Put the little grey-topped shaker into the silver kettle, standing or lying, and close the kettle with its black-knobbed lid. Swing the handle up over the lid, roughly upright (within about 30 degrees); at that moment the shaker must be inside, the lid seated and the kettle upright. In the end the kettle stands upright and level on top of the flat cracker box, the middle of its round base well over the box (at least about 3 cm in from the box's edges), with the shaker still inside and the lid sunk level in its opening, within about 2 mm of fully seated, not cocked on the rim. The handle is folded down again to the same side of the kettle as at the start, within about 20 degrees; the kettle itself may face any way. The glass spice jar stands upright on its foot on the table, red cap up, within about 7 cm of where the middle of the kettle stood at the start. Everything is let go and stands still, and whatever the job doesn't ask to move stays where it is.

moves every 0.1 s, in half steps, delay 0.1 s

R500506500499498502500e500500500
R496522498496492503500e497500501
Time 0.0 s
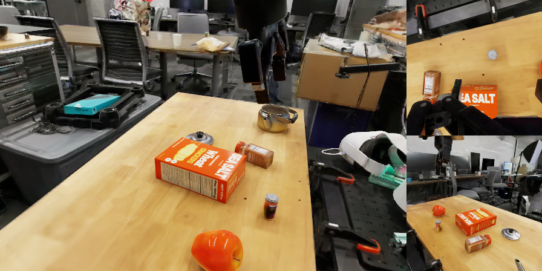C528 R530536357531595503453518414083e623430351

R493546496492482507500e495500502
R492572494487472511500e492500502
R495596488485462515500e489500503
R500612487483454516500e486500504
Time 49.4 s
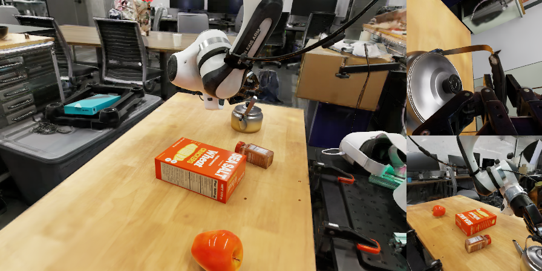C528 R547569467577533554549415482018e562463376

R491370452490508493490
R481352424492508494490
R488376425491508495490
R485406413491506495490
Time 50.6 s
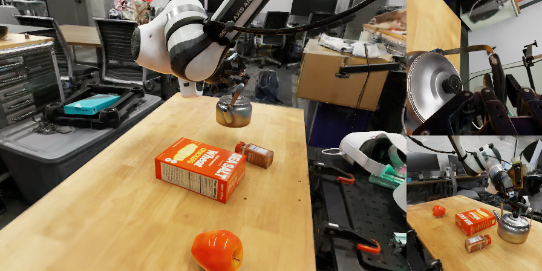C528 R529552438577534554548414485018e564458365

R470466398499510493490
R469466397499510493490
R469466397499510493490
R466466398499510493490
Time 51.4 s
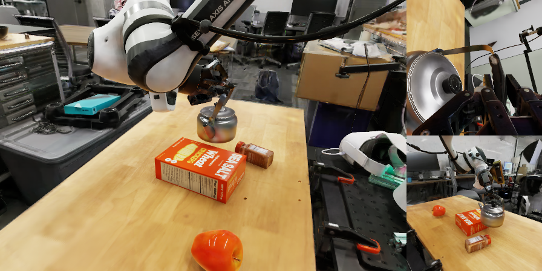C528 R515552413577534554549414485018e558464356

R467464401499510493490
R479464421499510493490
R485464431499510493490
R489464440498510492490
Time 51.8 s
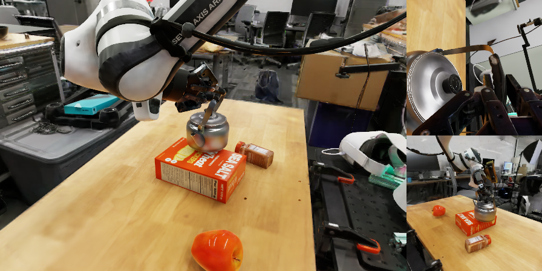C528 R509552402577534554548414484018e555469353

R491462441497510494490
R492462443497508494490
R497460446498508495490
R499460450498508495490
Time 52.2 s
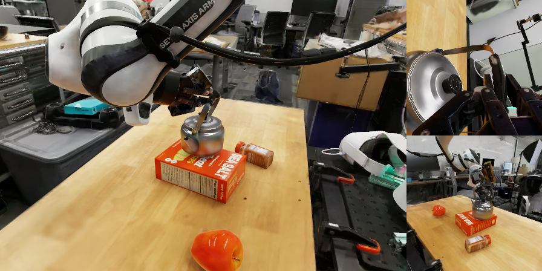C528 R506553398578534553548414484018e553472352

R502460454499508493490
R503460456498508492490
R505462457497508494490
R505462457497508494490
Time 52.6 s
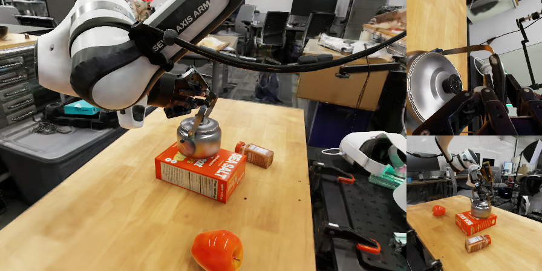C528 R504553395578534553548414484018e552474351

R507460461497508494490
R512458465498508495490
R514458469499508493490
R515458472498508492490
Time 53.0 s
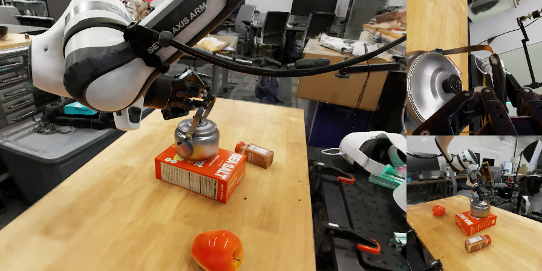C528 R504553394578534553548414484018e552475350

R515460472498508492490
R515460472497508494490
R512464477498506495490
R508472484
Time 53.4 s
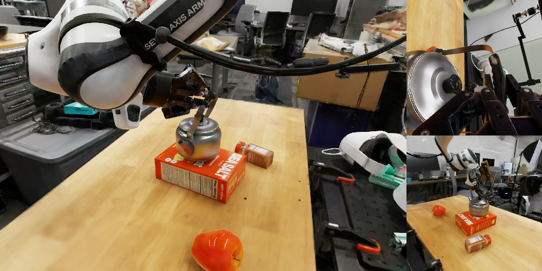C528 R504550391580533551546413483018e552476350

R507482495
R506490501
R504494505
R503496506
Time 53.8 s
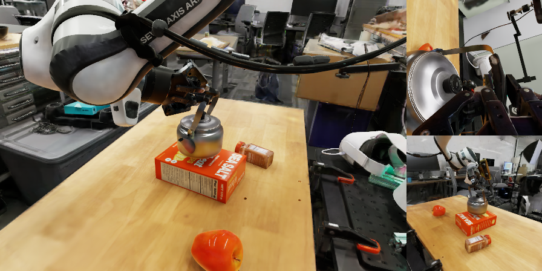C528 R505548390581532550545413482018e552475349

R503498504
hold
hold
hold
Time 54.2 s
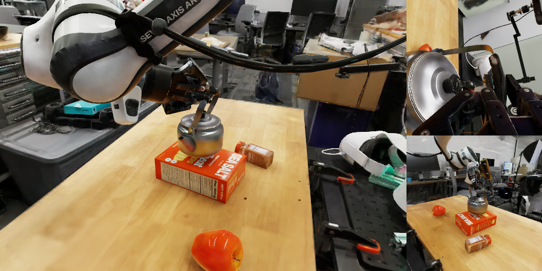C528 R505548390581532550545412483018e552475349

hold
hold
hold
hold
hold
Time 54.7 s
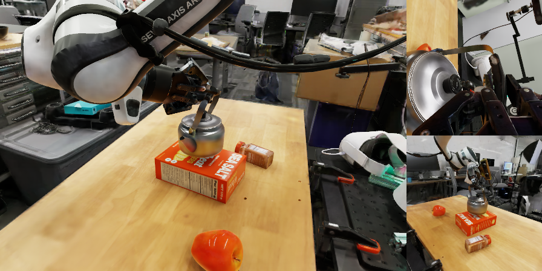C528 R505548390581531550545412483018e552475349

hold
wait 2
R497520501
R497540501
R497544501
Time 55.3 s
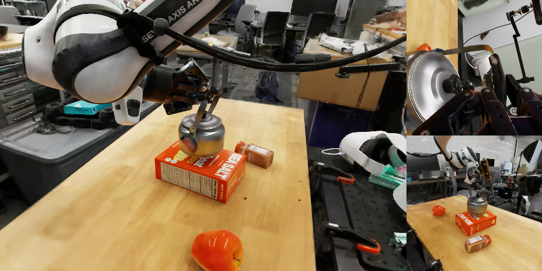C528 R506549390580532550545412484018e552475349

R498544499
R498536499
R496530498
R506526494507502517490
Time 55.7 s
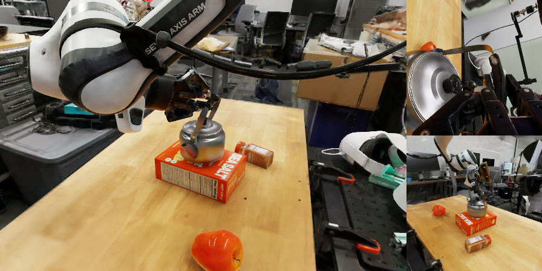C528 R506552391580531551544412485018e552475349

R515526490513502534490
R526522485517502545490
R536518483517502552490
R542520481517502557490
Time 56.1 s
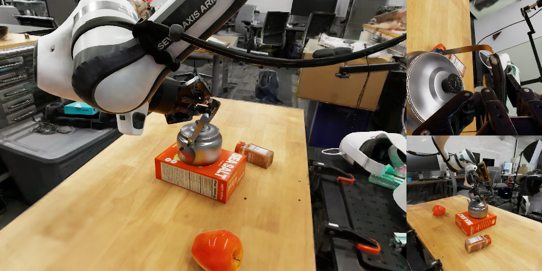C528 R507556390574541554558422479018e557468348

R546522481517504557490
R548524482519504558490
R546526486520502556490
R542528489521500554490
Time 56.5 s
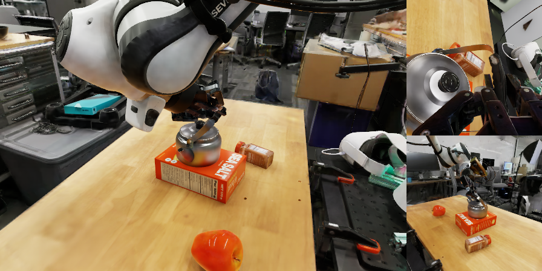C528 R511559387561555557577443472018e567455348

R540530492521500554490
R537532495521500554490
R533532497521502554490
R528534499520502556490
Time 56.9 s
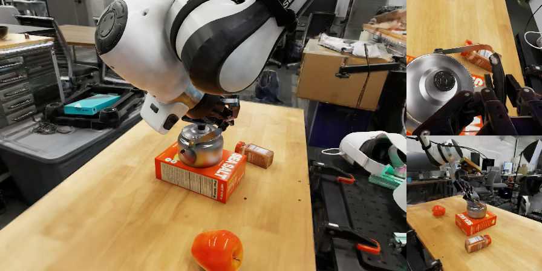C528 R515564385545563563589468468018e577446349

R525536500520502556490
R522538501521502554490
R520538501521502554490
R512540502521502554490
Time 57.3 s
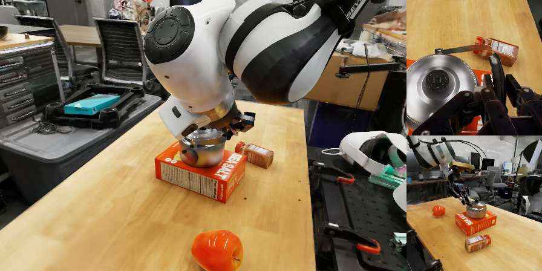C528 R518569385528567569594496466018e584441349

R510540503520502556490
R507536504518502548490
R505532503514502542490
R503524504509502530490
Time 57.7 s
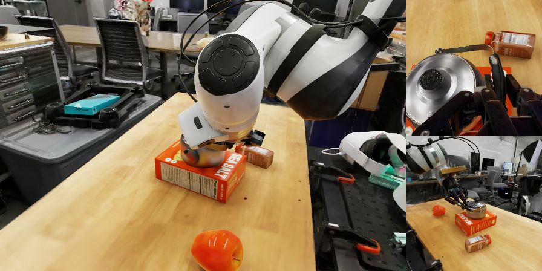C528 R519574385512565575592522467018e587439349

R498518504507502522490
R496512503504502514490
R495510502502502510490
R494508503501500507514
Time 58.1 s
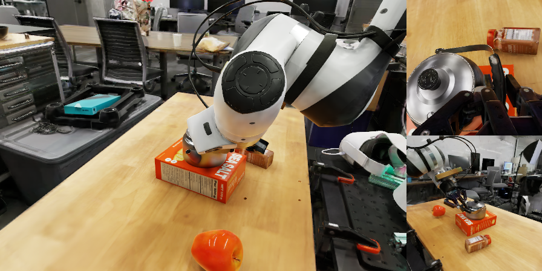C528 R520575385508564577590529467018e588439348

R494508503501500507509
R492488480502500505509
R487468457502500505500
R486446433
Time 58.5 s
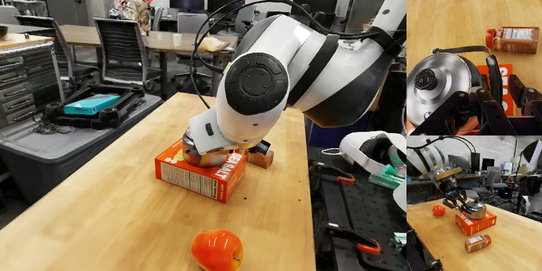C528 R520575383506564577590530468027e589439348

R489432419
R492430439
R494436465
R499456497499514497500
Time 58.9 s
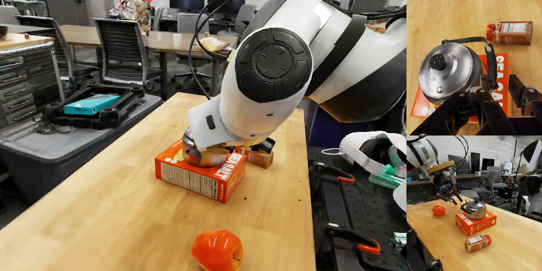C528 R519566373504564577589533469027e594437347

R503474520497524494500
R505486534493538492506
R503494545491546491506
R501498548492550489508
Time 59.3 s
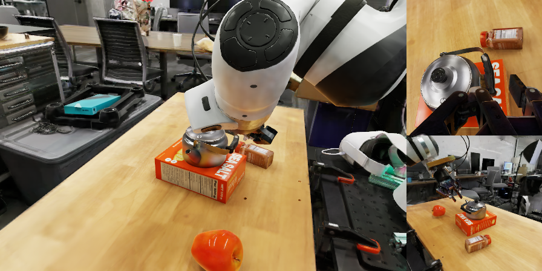C528 R521562377515566573583531454033e595436349

R497502548490552488500
R496506546490552488507
R494508545490554488500
R495508543490554488506
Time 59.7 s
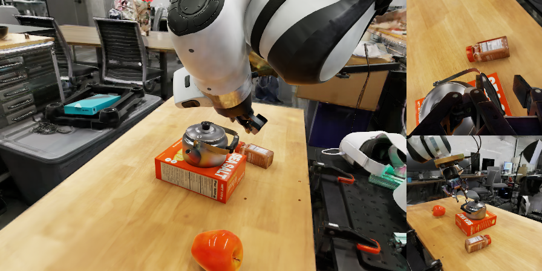C528 R523562384535570562568526432041e591437351

R495508543490554488500
R495508543490552488506
R495508543489552487500
R494508542489552487506
